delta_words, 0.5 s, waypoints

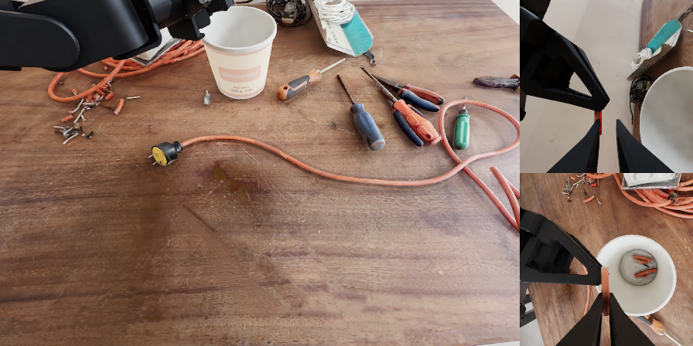R -28 129 415, -47 85 -23, 29 39 87, 6. L -58 144 404, 62 6 78, 16 97 -20, 16. Base. Camera 340, 0 87 50, 100 0 0

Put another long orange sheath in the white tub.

R right 0 tipaway 0 close 6 L left 10 down 1 near 7 tipaway 0 open 2
